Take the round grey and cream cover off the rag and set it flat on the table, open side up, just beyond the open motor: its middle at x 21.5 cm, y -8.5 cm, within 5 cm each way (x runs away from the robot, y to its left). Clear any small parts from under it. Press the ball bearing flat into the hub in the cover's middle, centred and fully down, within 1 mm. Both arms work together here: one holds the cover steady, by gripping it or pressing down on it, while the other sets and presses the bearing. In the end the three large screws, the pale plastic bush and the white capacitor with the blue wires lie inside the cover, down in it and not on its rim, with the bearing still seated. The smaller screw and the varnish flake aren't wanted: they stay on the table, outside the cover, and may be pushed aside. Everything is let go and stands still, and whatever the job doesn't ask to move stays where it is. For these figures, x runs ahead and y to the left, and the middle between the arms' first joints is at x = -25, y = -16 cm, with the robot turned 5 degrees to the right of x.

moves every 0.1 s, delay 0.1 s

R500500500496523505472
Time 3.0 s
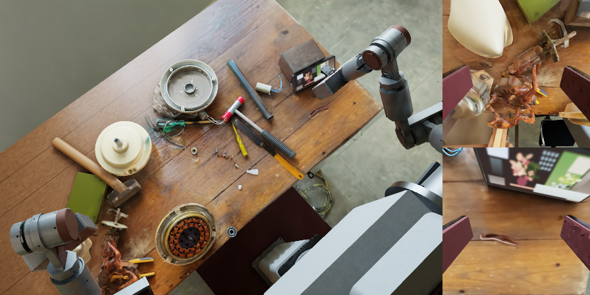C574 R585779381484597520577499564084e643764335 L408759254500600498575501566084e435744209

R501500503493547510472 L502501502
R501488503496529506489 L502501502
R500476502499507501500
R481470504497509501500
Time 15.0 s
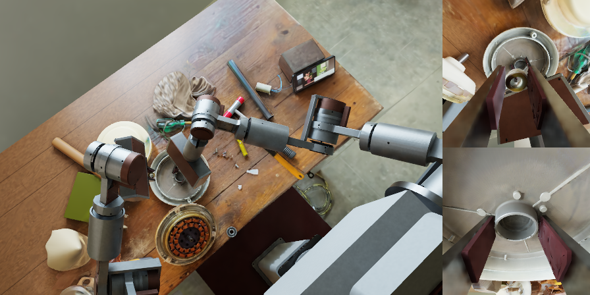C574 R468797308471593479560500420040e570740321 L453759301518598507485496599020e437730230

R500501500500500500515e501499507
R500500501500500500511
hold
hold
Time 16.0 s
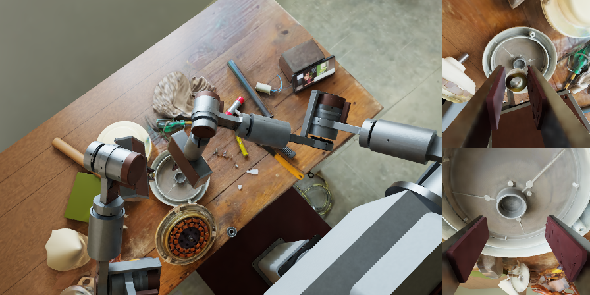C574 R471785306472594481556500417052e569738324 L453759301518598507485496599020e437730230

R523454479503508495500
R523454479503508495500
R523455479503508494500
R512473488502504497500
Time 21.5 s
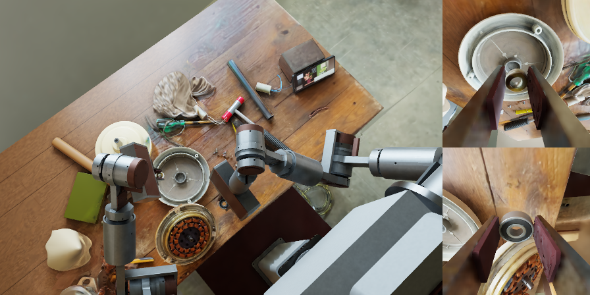C574 R505778285482597486560500420031e583754301 L457778304525596514465495593020e448743224

L512554490498485494490e537530478
L505522494498494498490e515511492
L502504499
hold
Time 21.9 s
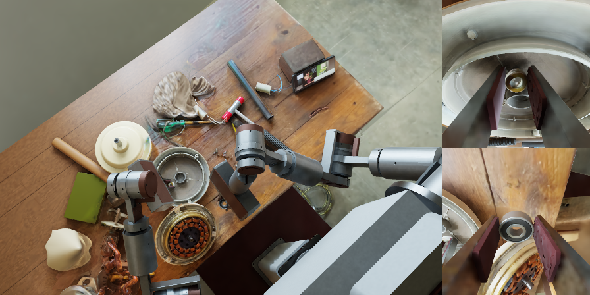C574 R505778285482597486560500420031e583754301 L461796301529594517448500585020e462755216

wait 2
L500501500
L499501500
L499502500501500500514
L500503500501500500512e486499494
L500503500500500500505e483497494
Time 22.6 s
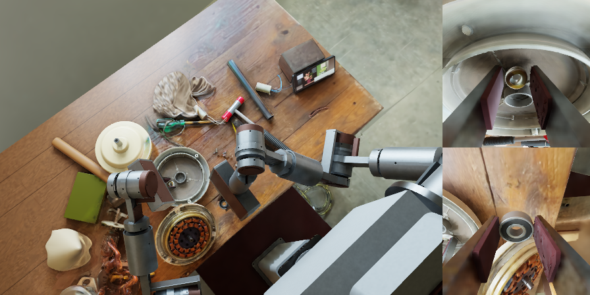C574 R505778285482597486560500420031e583754301 L461797302529594518447500585029e461755216

L499504499
L499502500
L500502500
L500503500
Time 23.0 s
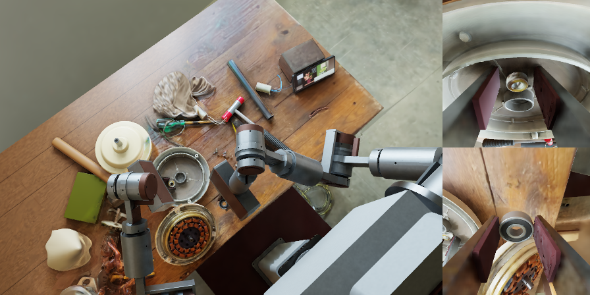C574 R505778285482597486560500420031e583754301 L461798302529594518447500585031e457755214

L500503500e489498496
L500500500
L500500500
hold
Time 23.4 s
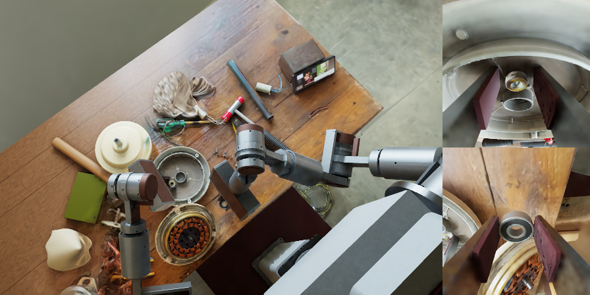C574 R505778285482597486560500420031e583753301 L461798302529594519447499585031e455754214

hold
L500502500
L500502500
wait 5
R500488500
R500475500
R483469513e475479523
R467468525e467469535
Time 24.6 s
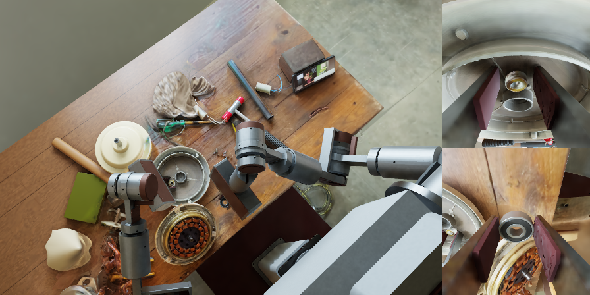C574 R504772286482597486560499420031e579750303 L461798302529594519447499585031e455754214

R462466531
R462466530
R478479517
R494493504e495492509
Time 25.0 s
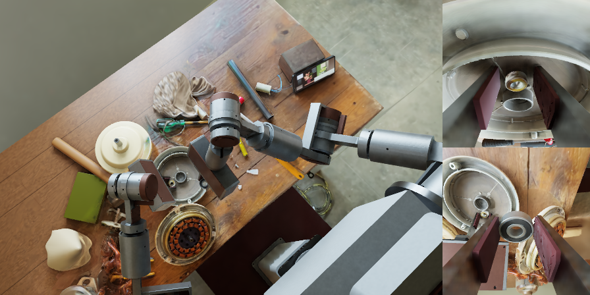C574 R490760297482597486560500420031e567737314 L461798302529594519447499585031e455754214

Re500499506
hold
hold
hold
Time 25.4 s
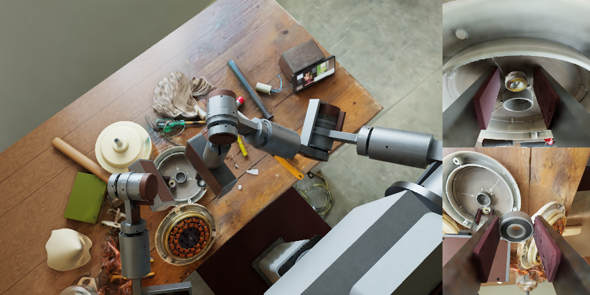C574 R489758297482597485560499420031e565735316 L461798302529594519447499585031e455754214

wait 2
R496504501e500499502
R487514504500499500490e499498505
R478527507500498500490e498496508
R471539513500498499490e498494511
R470545519e497493512
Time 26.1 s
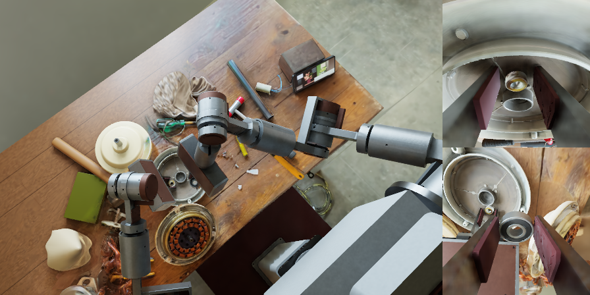C574 R482767299482597485562499421031e565734318 L461798302529594519447499585031e455754214

R473547524500501500490e498494513
R479544526e499495512
R485536525501503500490e499495510
R492521517e500497506
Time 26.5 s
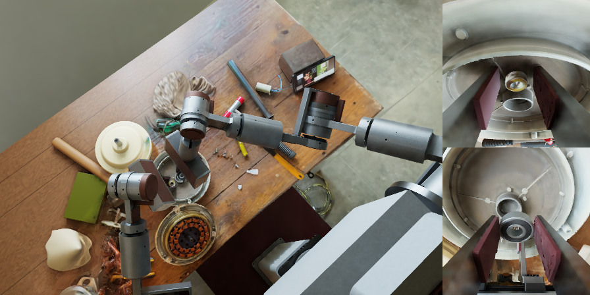C574 R471786309483597485561499421031e564732323 L461798302529594519447499585031e455754214

R497508507e500499503
hold
hold
hold
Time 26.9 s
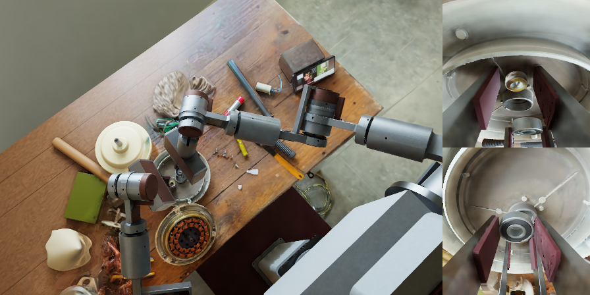C574 R470790312482597486560500420031e564731324 L461798302529594519447499585031e455754214

hold
R500501499
R500502498
R500502498
R500502498
R500502497
R500502498
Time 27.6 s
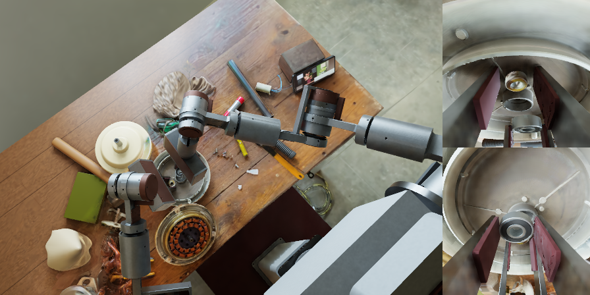C574 R470791311482597486560500420031e564731324 L461798302529594519447499585031e455754214

R500502498
R500502498
R500502498
R500502498
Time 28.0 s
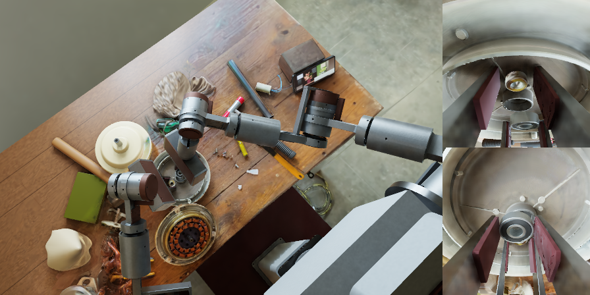C574 R470792311482597486560500420031e564731324 L461798302529594519447499585031e455754214

R501502498
R501502498
R500502498
R500502498
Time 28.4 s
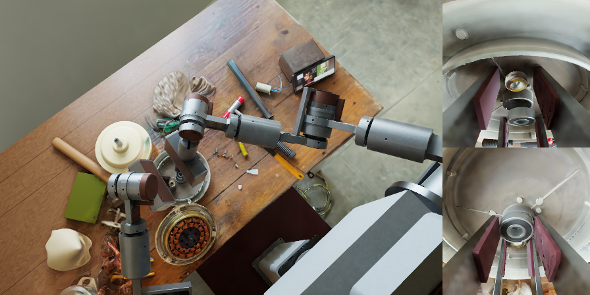C574 R470792310482597486560499420031e564732323 L461798302529594519447499585031e455754214

R500501498
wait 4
R499501499
R499501499
R499501498
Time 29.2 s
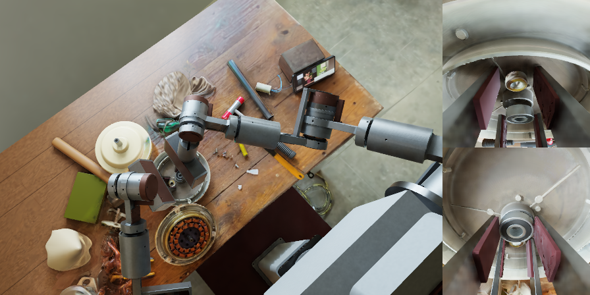C574 R470793309482597486560499420031e564732323 L461798302529594519447499585031e455754214

R499501498
R499501498
R500502499
R500502500
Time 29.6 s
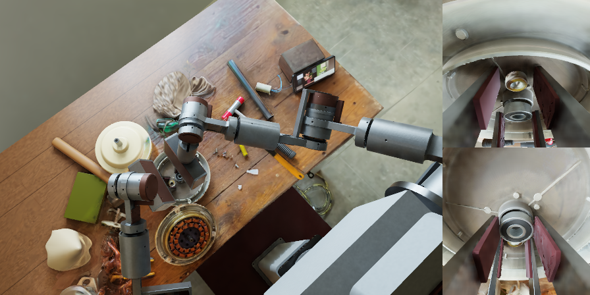C574 R470793308482597486560499420031e564732322 L461798302529594519447499585031e455754214

R500502500
R500502501
R500503500
R500503500
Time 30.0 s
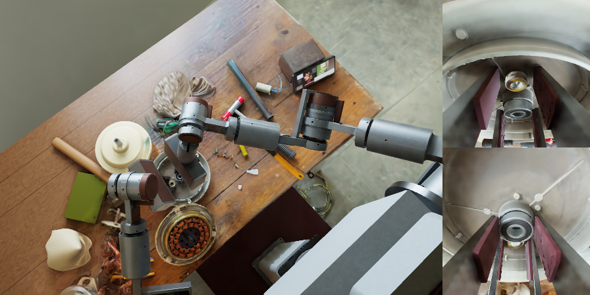C574 R470794308482597486560499420031e564732322 L461798302529594519447499585031e455754214

R500502500
R500502500
R500503500
R499502500
R500500500
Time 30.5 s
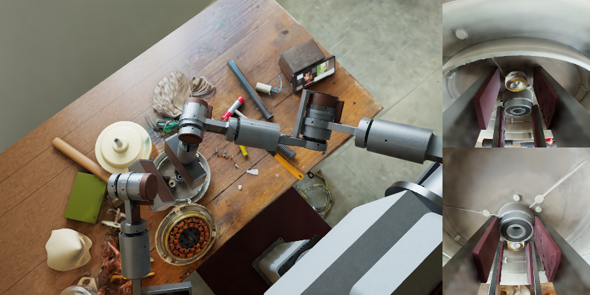C574 R470795308482597486559499420031e564732322 L461798302529594519447499585031e455754214

hold
R500500500
R500499501
hold
R500500500500500500514
R500500500500500500509
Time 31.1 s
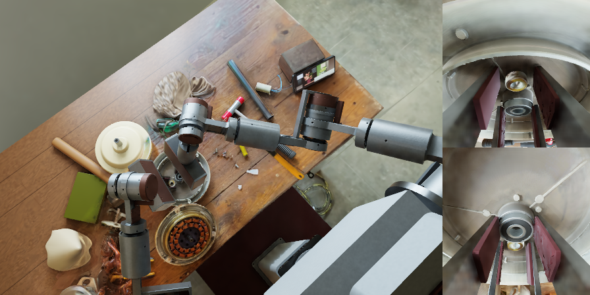C574 R470795308482597486560500420033e564732322 L461798302529594519447499585031e455754214

hold
hold
hold
hold
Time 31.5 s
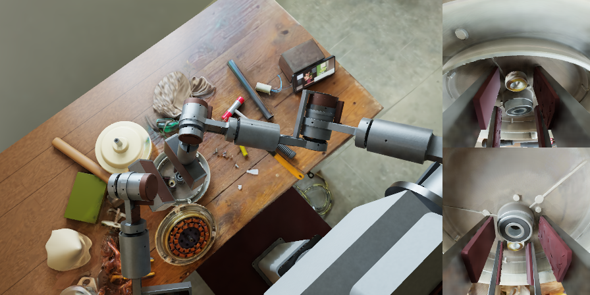C574 R470795308482597486560500420040e564732322 L461798302529594519447499585031e455754214

hold
R495493497
R491485494
R494489496
R498497499
hold
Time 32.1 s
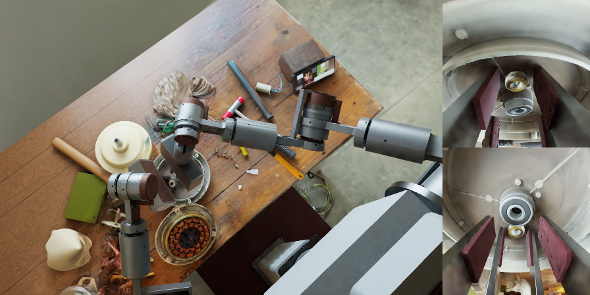C574 R467791307482598487560500420040e561729321 L461798302529594519447499585031e455754214

hold
hold
R500501500500500500460
R500502500500500500460
R500502500500500500480
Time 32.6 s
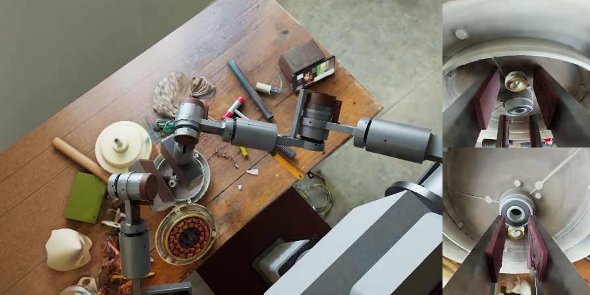C574 R468792307482598487560500420010e562729321 L461798302529594519447499585031e455754214

R500502500
R500502499
R500502500
R500503500
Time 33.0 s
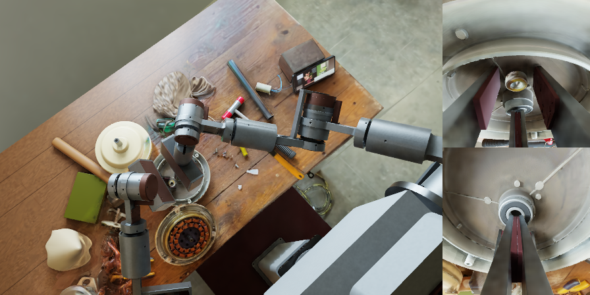C574 R468792307482598487560500420000e562730321 L461798302529594519447499585031e455754214

R500503500
R500502500
R500502500
R500503500
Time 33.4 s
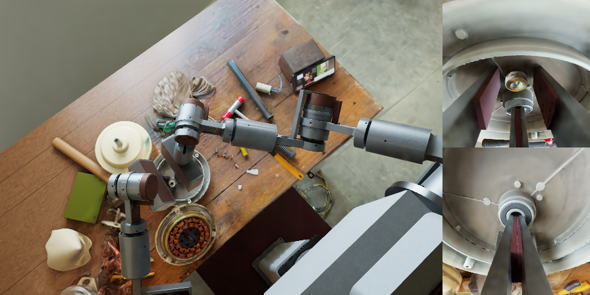C574 R467793307482597487560500420000e562730321 L461798302529594519447499585031e455754214

R500503500
R500503500
R500503500
R500503500
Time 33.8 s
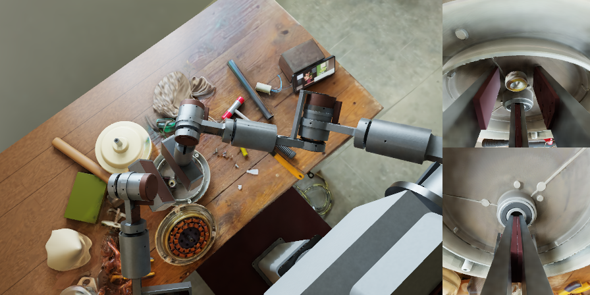C574 R467794307482597486559499420000e562730321 L461798302529594519447499585031e455754214

R499502500
R500502500
R500502500
R500503500
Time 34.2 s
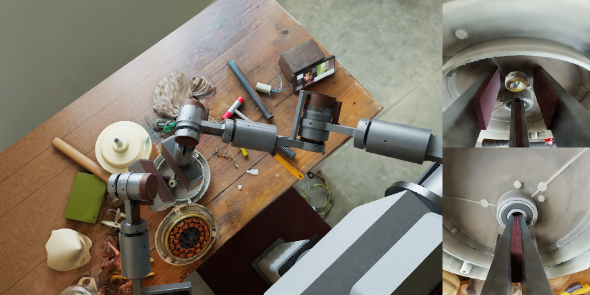C574 R467795307482597486560500420000e562730320 L461798302529594519447499585031e455754214

R500500500
R500500500
R501500500
hold
R501499501
hold
R500487500
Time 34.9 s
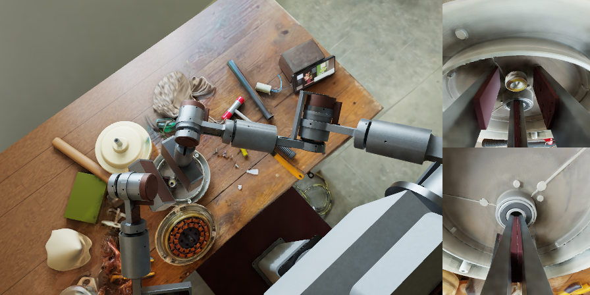C574 R467795307482597486560500420000e562730321 L461798302529594519447499585031e455754214

R500475500
R519470505501492500522
R539467510502483500522
R546469513503482499510
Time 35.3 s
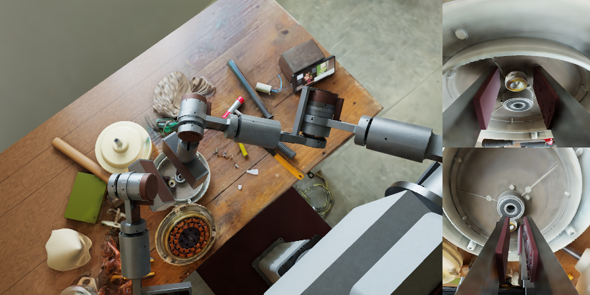C574 R473784308483598486567501426017e564731325 L461798302529594519447499585031e455754214

R545470513503482500500
R525484508502490500500
R507497504
hold
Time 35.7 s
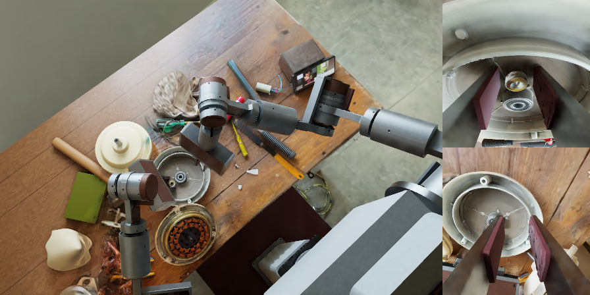C574 R488774313487598486580503440022e570735334 L461798302529594519447499585031e455754214

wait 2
Re500500500
R502501501501496500500e502501501
R505503502502491501500e503503502
R508505503502488501500e505505502
R510507504503485500500e506505503
